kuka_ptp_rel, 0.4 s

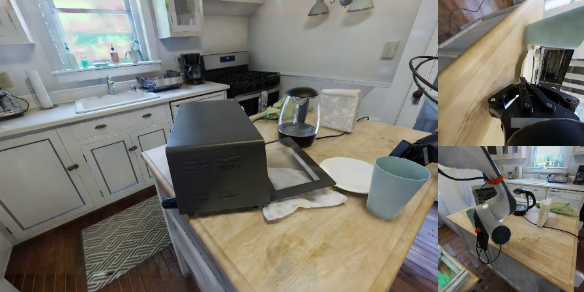R joints -66 22 12 -142 64 119 -70, 370 -178 27, 55 66 -50, 31 39 86, 3. Camera 306 465 380, 71 -53 -47, -63 -78 -6

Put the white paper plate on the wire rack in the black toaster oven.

PTP_REL {A1 0.74, A2 -7.96, A3 0.61, A4 2.53, A5 -1.29, A6 -5.46, A7 9.53}
GRIP(0.0)
